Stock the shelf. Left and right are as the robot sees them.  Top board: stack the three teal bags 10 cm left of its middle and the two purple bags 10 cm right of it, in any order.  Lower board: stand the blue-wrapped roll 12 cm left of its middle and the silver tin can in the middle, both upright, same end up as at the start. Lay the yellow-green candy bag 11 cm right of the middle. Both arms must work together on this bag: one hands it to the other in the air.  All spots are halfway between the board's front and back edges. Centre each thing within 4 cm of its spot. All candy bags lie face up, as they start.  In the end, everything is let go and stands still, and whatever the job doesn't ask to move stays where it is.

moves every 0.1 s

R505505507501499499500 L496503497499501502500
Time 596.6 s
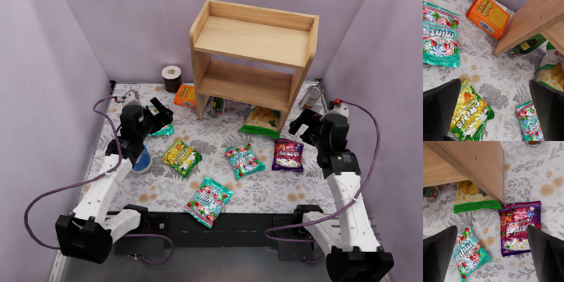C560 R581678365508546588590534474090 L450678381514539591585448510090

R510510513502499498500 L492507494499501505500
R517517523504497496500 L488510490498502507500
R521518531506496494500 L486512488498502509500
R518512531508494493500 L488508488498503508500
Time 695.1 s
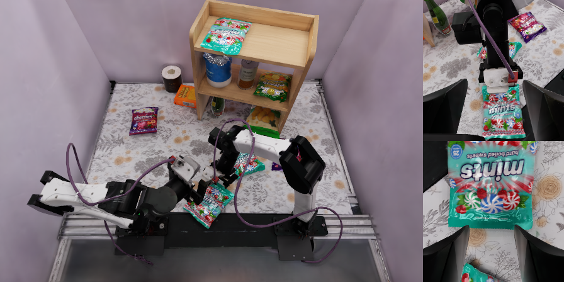C560 R503725328462577449420501560057 L490667316565525572573506432072

L488537486514507529500
R500500499500501500500 L488538488515507529500
L488539490515507529500
L489540491516507529494
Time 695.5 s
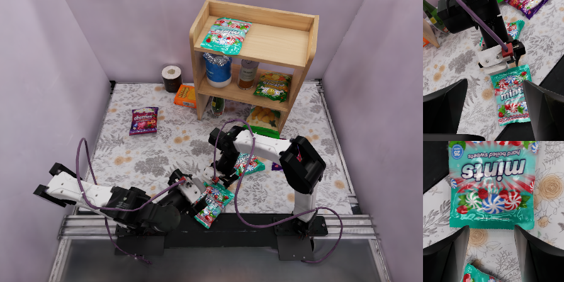C560 R503725328462577449420501560057 L488674310567530568563525426072

L490540493516507529494
L490541493517507529495
L490540494517507529500
L490539494517507528500
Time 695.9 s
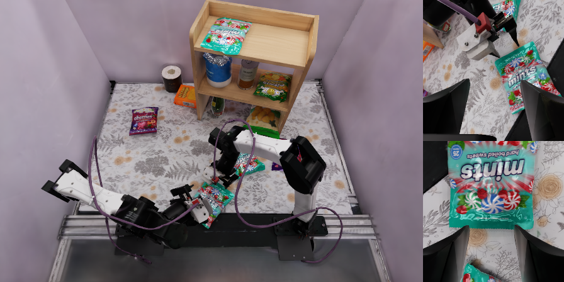C560 R503725328462577449421501561057 L486687305566539564544549425066

R500500500 L490538496517507527500
L489538496517507527500
L489537496517508527500
L489535495517508526500
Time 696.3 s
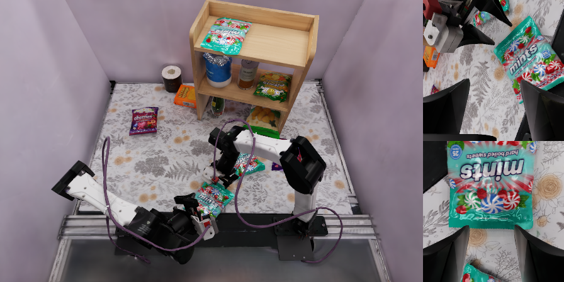C560 R503725328462577449421501561057 L485697302563545563526565428066

L489536495517509526500
L488536495517509526500
R501500499 L487536496516509526500
L487535495515509526500
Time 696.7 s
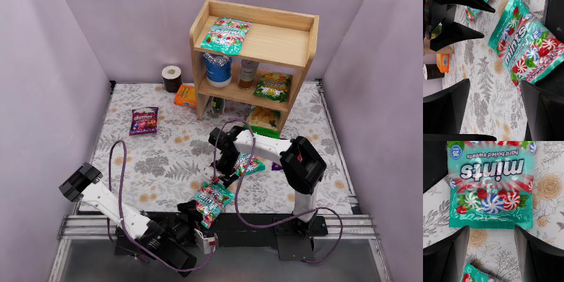C560 R503725328462577449421501561057 L483709299560549563501578438066

L487533496514508525500
L489526497512506521500
L489521499510505518500
L490518500509504515500
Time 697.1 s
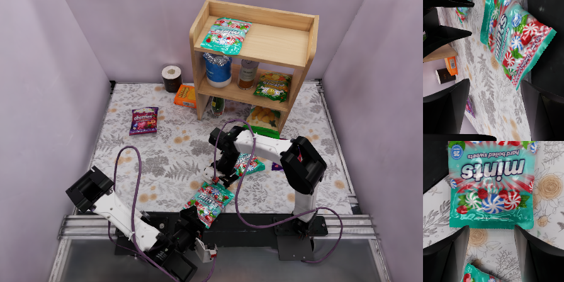C560 R503725328462577449421501561057 L482716296556553564483582446066

L490516500508504514500
L491515501508503513500
L492513501507503512500
L492512502507502511500
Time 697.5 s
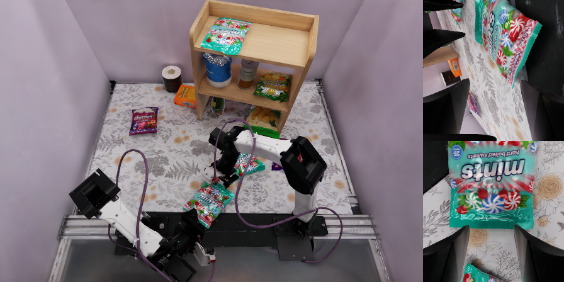C560 R503725328462577449421501561057 L481720295554555564475583450066

L491512502507502512500
L491512502507502512500
L491510503507502511500
L492507504506501509500
